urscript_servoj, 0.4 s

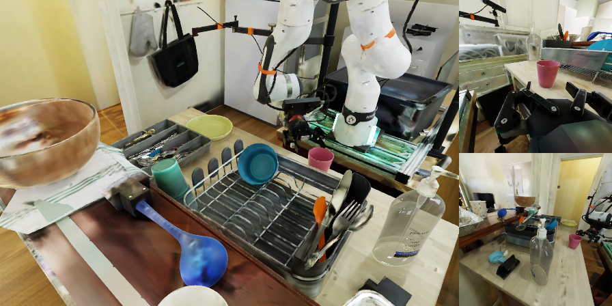R joints -23 27 -29 -157 77 85 -5, 302 -19 49, 58 81 -12, 81 -58 -1, 89. Camera 1093 339 611, -60 -56 -57, -68 73 0
servoj([-0.4011, 0.4789, -0.5076, -2.7355, 1.3402, 1.4770, -0.0854])
rq_move(0)

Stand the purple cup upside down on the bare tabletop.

servoj([-0.4160, 0.4761, -0.4963, -2.7373, 1.3521, 1.4646, -0.0862])
